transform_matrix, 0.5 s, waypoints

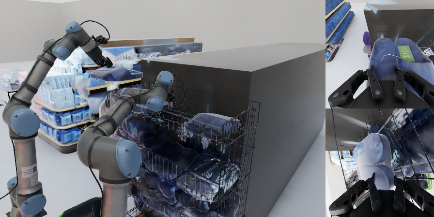R 636 -47 1216, 28 64 -72, -29 -66 -70, 54. L 526 179 1433, 67 2 -75, 3 -100 0, 58. Camera -279 -1003 1648, 69 65 -31, 68 -73 0
right matrix: 0.916 -0.286 0.281 0.636 -0.401 -0.655 0.640 -0.047 0.001 -0.699 -0.715 1.216; gripper: 0.054
left matrix: 0.746 0.032 0.665 0.526 0.024 -0.999 0.022 0.179 0.665 0.000 -0.747 1.433; gripper: 0.058

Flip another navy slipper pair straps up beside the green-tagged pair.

right matrix: 0.917 -0.247 0.314 0.637 -0.399 -0.565 0.722 -0.049 -0.001 -0.787 -0.617 1.257; gripper: 0.009
left matrix: 0.747 0.033 0.664 0.526 0.025 -0.999 0.021 0.179 0.665 0.001 -0.747 1.433; gripper: 0.019
